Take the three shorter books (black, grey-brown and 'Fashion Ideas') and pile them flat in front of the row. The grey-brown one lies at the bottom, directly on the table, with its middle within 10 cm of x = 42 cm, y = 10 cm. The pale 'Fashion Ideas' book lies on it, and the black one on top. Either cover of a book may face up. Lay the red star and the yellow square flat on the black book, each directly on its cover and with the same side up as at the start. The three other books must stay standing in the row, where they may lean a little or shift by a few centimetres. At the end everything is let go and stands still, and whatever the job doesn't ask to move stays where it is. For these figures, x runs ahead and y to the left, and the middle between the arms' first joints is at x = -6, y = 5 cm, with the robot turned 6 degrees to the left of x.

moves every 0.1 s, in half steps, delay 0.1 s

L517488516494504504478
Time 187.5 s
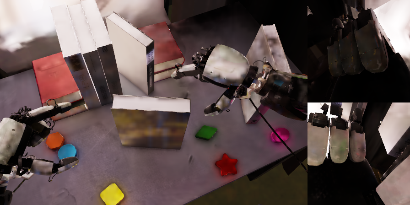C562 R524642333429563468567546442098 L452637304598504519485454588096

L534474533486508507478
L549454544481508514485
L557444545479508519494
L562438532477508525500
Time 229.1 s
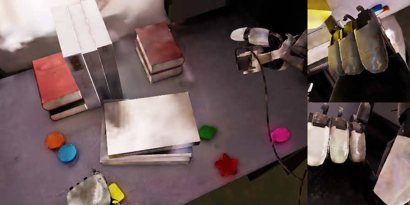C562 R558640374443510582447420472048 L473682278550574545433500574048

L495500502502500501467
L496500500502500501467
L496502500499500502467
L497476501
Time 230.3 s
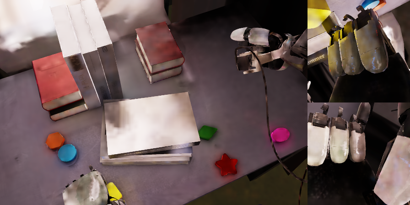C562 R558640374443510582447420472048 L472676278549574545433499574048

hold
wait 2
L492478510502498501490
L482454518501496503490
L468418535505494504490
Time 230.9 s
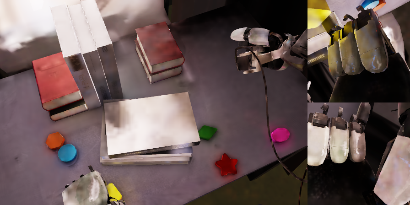C562 R558640374443510582447420472048 L471673279548575545432500574048

L460396544507492503490
L478396564508492501490
L498406579507494499490
L535438599505500493490
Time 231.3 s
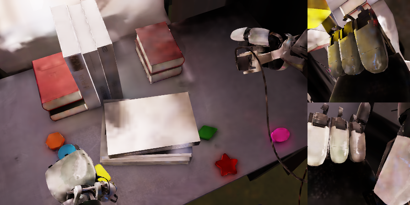C562 R558640374443510582447420472048 L466657287544576548430496571048

L558468611500504494490
L577490612499506493490
L588496612497508492490
L578512593496508494490
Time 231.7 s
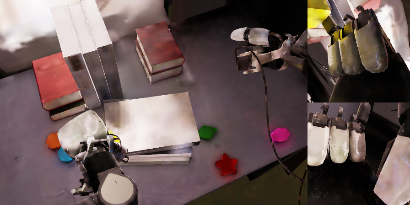C562 R558640374443510582447420472048 L475651309546575547430498572048

L568524576498508495490
L545534543499506497490
L527536518
L511528505
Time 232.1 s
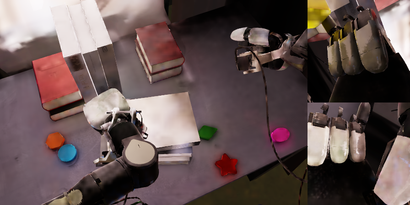C562 R558640374443510582447420472048 L483654319550574545433500574048

L504516502
L501506503499500502520
L503502503500500500520
L503500503500500500517
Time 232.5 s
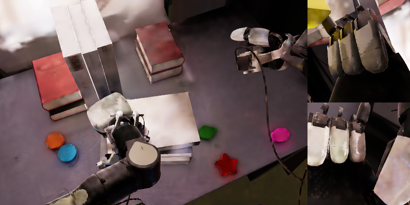C562 R558640374443510582447420472048 L484658319550575544433501574050

L501500503500500500510
L501500503500500500507
L501500503500500500506
L499500502500500500505
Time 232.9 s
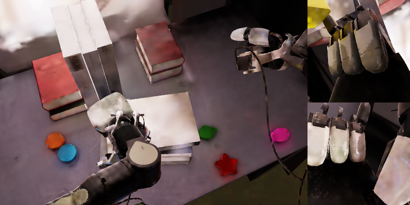C562 R558640374443510582447420472048 L484658319550575544433501574058

L499500502502500501505
L500476500
L500452500
L501460503
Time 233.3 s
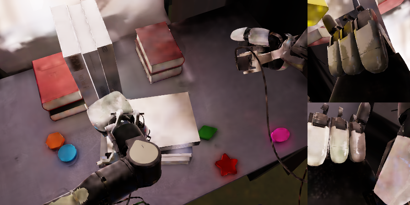C562 R558640374443510582447420472048 L484656319549575544433500574058

L497482501
L497500497
L498502495
L500502496
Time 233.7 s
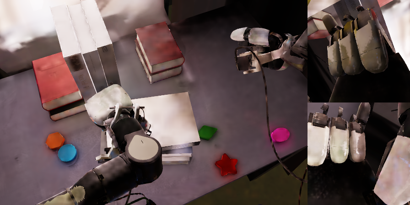C562 R558640374443510582447420472048 L484651320549574546433499574058

L499502497
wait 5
L526494495499508502500
L553486492501518503500
L591484484503530503500
L620486478503538503500
L635494472501540503516
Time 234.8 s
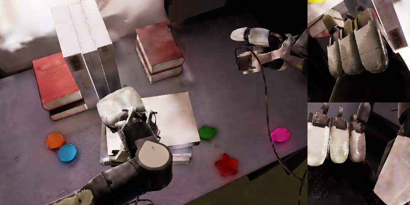C562 R558640374443510582447420472048 L496650317553576538444497583058

L637502466501542503516
L636510463500542504513
L635514461500542504509
L632526457498540504507
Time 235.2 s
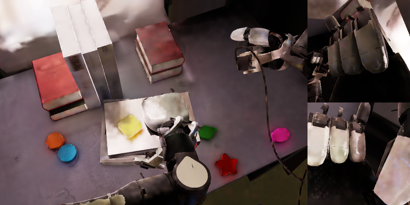C562 R558640374443510582447420472048 L519651311558578524468495594069

L631534457498540504506
L624548456497542503505
L617558458497540503505
L599572465495540502500
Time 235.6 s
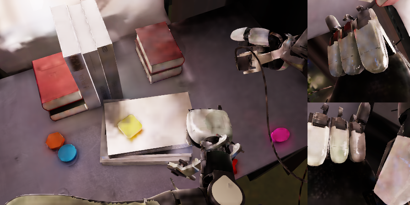C562 R558640374443510582447420472048 L541659303559580507494496600071

L585584472493540501500
L554574484494530500500
L530558491496520500500
L512530498499510502500
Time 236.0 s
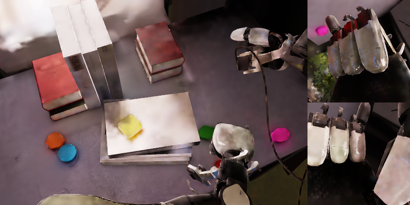C562 R558640374443510582447420472048 L552674299559580490516501599071

L506510502
L505500504
L503498503
hold
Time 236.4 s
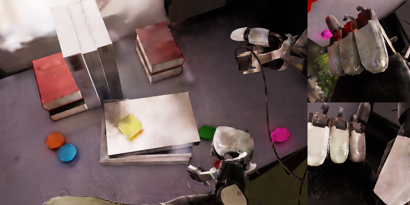C562 R558640374443510582447420472048 L553675299558581489517501599071

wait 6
L501506503
L500512504
L498516504
L500514500
L501516498
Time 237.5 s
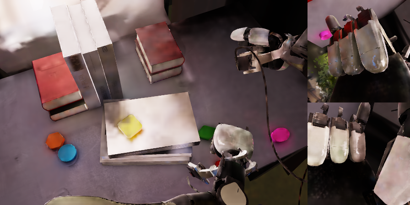C562 R558640374443510582447420472048 L553676301557581490517500599071

L501516498
L500514496
L500514496
L501516498
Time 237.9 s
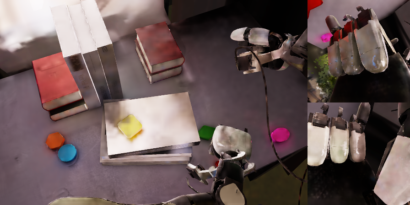C562 R558640374443510582447420472048 L553679300557581490517500599071

L501514498
L499516497
L502516496
L499514497
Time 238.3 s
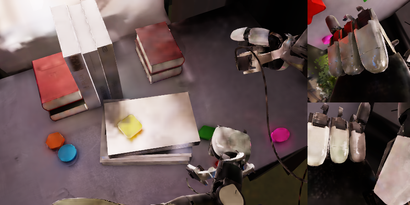C562 R558640374443510582447420472048 L553681301557581490517500599071

L500514496
L501516498
L501514498
L500500500
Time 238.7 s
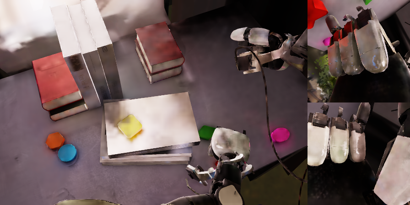C562 R558640374443510582447420472048 L553682301557581491517499599072

L500500500500500500500
hold
hold
L501502498500500500460
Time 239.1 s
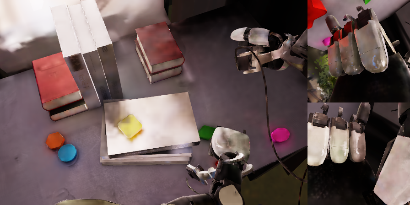C562 R558640374443510582447420472048 L553682301557581491517499598072

L501502498500500500460
L498502499500500500460
L498502499500500500467
L498502499500500500476
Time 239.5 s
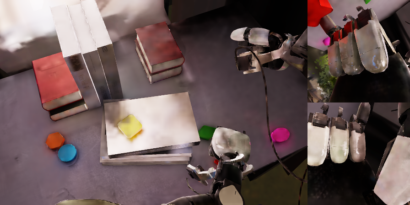C562 R558640374443510582447420472048 L553682301557581491517499598039

L500502500500500500477
L500502500500500500477
L498476499
L498450499
L502458501
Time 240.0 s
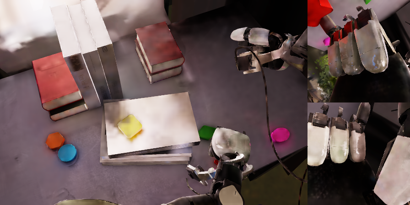C562 R558640374443510582447420472048 L553681300557582490517500598039

L502474505
L498492504
hold
hold
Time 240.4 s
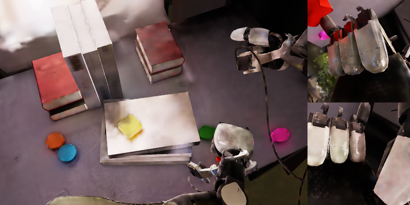C562 R558640374443510582447420472048 L553676301558581491517499598039

hold
L499472508500496500490
L498448514500494500490
L482416534502490501490
L464398546504488502490
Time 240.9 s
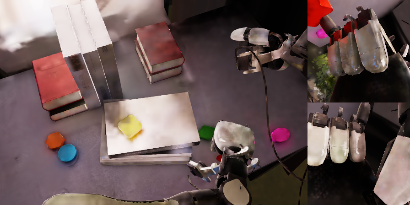C562 R558640374443510582447420472048 L552669303557582491514501599039

L436402556503484499490
L415414558501482498490
L393442560498480499490
L380464561498480499490
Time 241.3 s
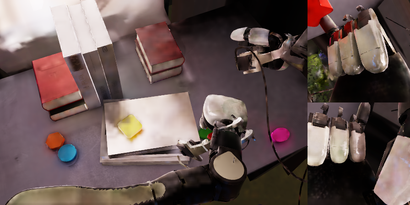C562 R558640374443510582447420472048 L539652313558582498505499600039

L374484558499480497490
L373494556499480497490
L388510547500484500490
L406526539500486500490
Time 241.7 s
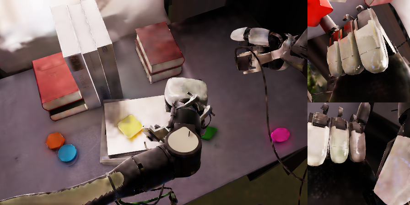C562 R558640374443510582447420472048 L518651322558581503495500600039

L443534522500492500490
L473536508
L492524503
L499512502
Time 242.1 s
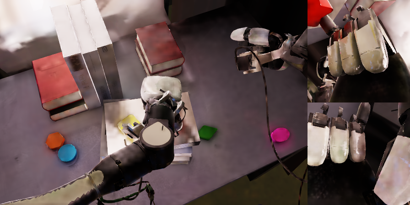C562 R558640374443510582447420472048 L511657324558581505491501600039

L501504503500500500525
L501502503500500500525
L501500503500500500517
L502500501500500500512
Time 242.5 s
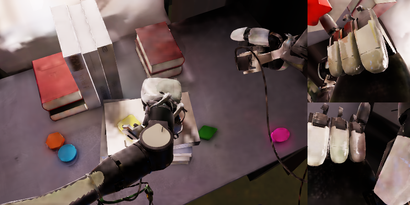C562 R558640374443510582447420472048 L511657325558581505491501600048

L502500501501500498508
L504500502501500498506
L502500501500500500505
L500500500500500500505
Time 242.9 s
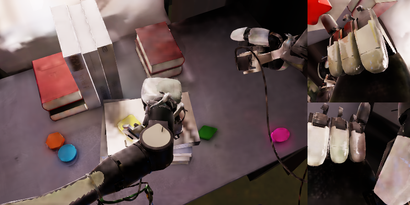C562 R558640374443510582447420472048 L511657325558581505491500600053

L500500500500500500505
L500476500
L500452500
L501458503
L501478503
L498496499
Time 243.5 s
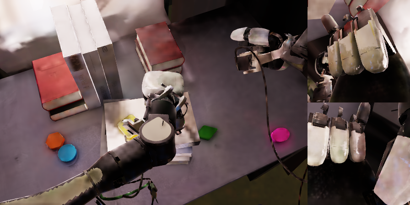C562 R558640374443510582447420472048 L511651326558581505492500600054

L497502497
hold
hold
hold
hold
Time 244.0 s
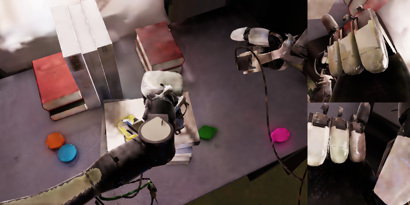C562 R558640374443510582447420472048 L511651325558581505491500600054

hold
L469490496502494501500
L441480491503488499500
L404466486506482500500
L380458483508476501500
L368454480508474501500
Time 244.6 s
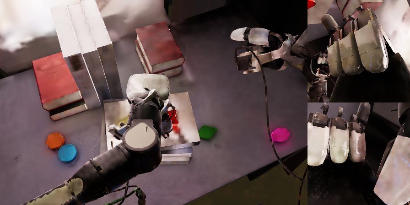C562 R558640374443510582447420472048 L498647321558581511484498599054

L364454478508474501500
L367454475509474499500
L368454473509472499500
L369456472511472500500
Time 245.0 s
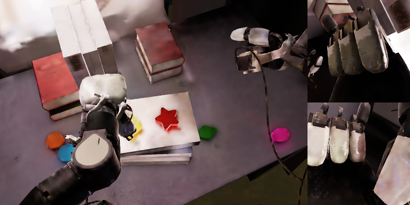C562 R558640374443510582447420472048 L476639317555580524469493595054

L370456468511472500500
L373458467511474500500
L377458467511474500500
L402466470508480501500
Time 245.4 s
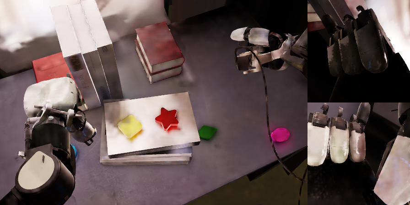C562 R558640374443510582447420472048 L457632312551578536456488589054

L425474478506484500500
L462486488504490500500
L486494496
hold
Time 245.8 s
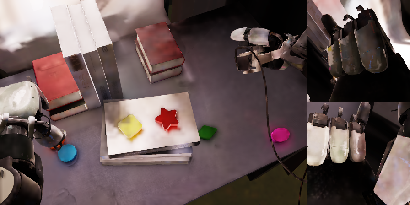C562 R558640374443510582447420472048 L444628308546578543447484584054

hold
hold
hold
hold
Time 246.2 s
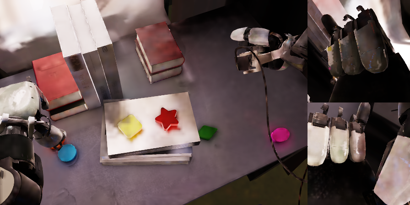C562 R558640374443510582447420472048 L444628308546578543447484584054

hold
hold
hold
hold
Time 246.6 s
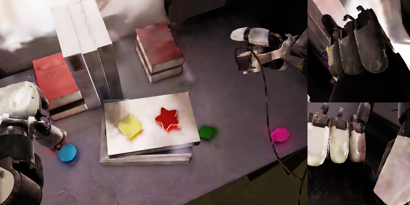C562 R558640374443510582447420472048 L444628308546577543447484584054

hold
hold
hold
hold
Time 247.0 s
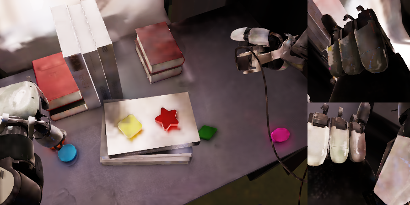C562 R558640374443510582447420472048 L444628308546577543447484584054

done
